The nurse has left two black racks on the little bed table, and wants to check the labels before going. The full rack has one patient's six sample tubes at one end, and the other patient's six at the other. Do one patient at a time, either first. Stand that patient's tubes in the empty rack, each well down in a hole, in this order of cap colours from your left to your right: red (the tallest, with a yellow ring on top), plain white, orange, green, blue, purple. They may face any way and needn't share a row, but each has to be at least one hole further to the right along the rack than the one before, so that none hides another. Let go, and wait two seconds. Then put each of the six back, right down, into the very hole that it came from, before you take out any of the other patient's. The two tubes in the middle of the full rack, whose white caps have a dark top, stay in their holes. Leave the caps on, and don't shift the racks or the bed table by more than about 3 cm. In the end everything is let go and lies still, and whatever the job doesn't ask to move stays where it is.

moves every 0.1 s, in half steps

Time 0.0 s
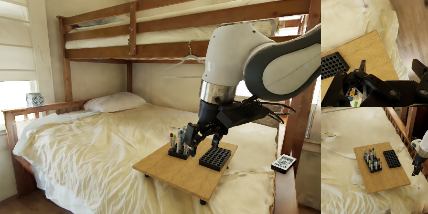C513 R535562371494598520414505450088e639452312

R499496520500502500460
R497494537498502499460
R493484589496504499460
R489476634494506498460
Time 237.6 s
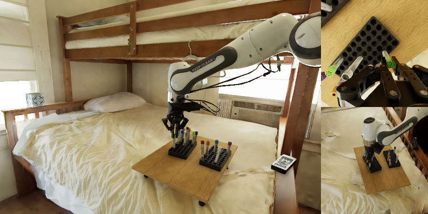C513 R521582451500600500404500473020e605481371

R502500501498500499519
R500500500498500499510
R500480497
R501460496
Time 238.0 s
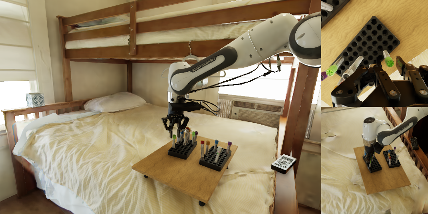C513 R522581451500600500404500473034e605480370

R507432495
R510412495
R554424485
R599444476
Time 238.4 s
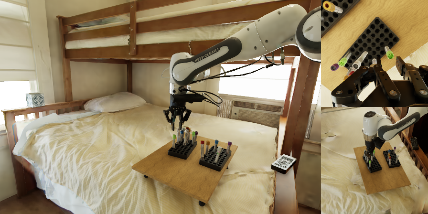C513 R525571452501600502403501474034e608476367

R645478465
R673500453495496503500
R676512447496496505500
R671514443498496506500
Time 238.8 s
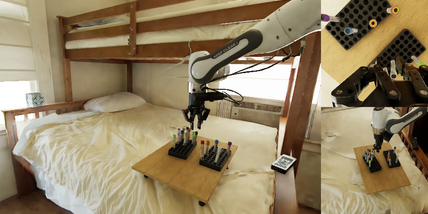C513 R546570450503600500403503474034e618467362

R643512445500496506500
R617508452502496507500
R578502461502496507500
R549500470501496508500
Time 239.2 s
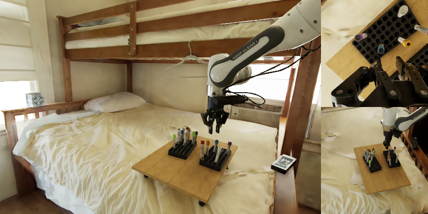C513 R568573444503600500404503474034e626460352

R520496480501496508500
R502496488501496508500
R494496495501498508500
R491496498501498508500
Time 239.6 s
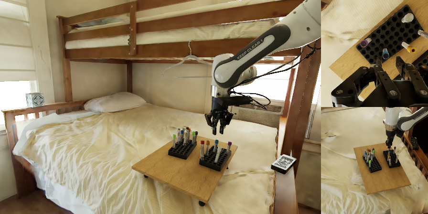C513 R571573442503600500404502474034e628458349

R490494499499498507500
R494494500
R496496502
hold
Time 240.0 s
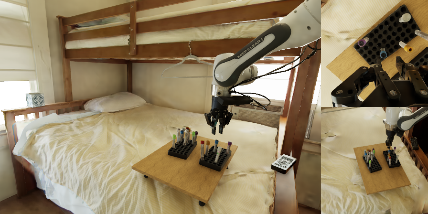C513 R570572442500600500404500473034e628458349

hold
hold
hold
R508504496504500508500
R518506494509500518500
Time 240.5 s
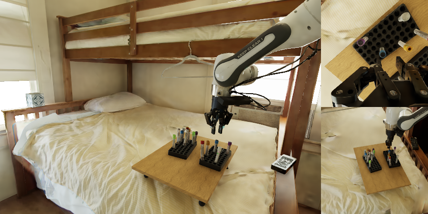C513 R570572442499600500404499473034e628458349

R517520496508500515500
R514530496504500508500
R504548495
R494562498
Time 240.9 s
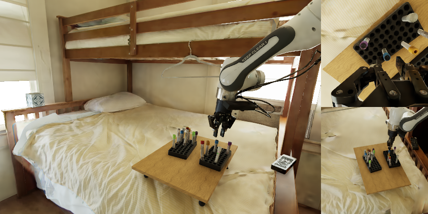C513 R572576442492600503404493473034e629457347

R493560499
R493554499
R492536501
R490520502
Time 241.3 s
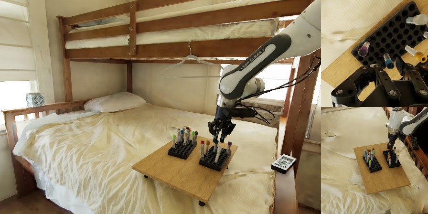C513 R572583441492600503404493473034e628458350

R492510504
R492506504
R492506504
R492506504
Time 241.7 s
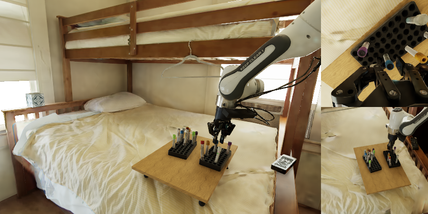C513 R572584441492600502404493473034e628459351

R493504505
R496502505
R498500506
R500498503
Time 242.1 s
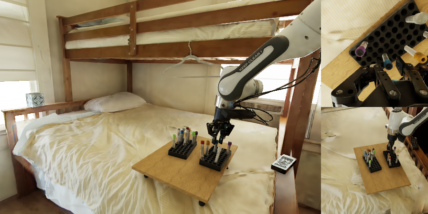C513 R571584442492600502404493473034e628459351

R502498501
hold
hold
hold
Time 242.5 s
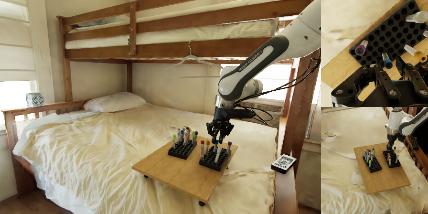C513 R571584442492600503404493472034e628459351

R501500498501500498466
R501500498501500498466
R501498496500502500469
R501498493500502500478
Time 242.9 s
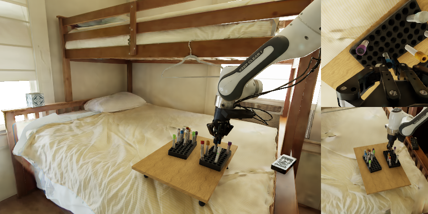C513 R571584442492600503404493472016e628459351

R503484490500502500485
R504468485500502500485
R503432487500500500485
R500398487
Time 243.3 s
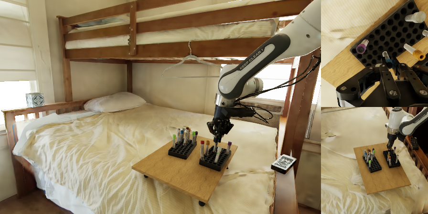C513 R571581442493600503404494472016e628458350

R455392494498500496490
R412402502495502493490
R360440510493500489490
R330478519492500488490
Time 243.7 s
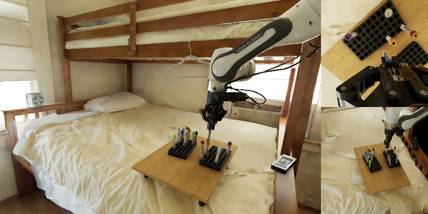C513 R562567442495600504404496472016e628457347

R325516528492500491490
R331540533492502491490
R368560535492502494490
R399568533494502495490
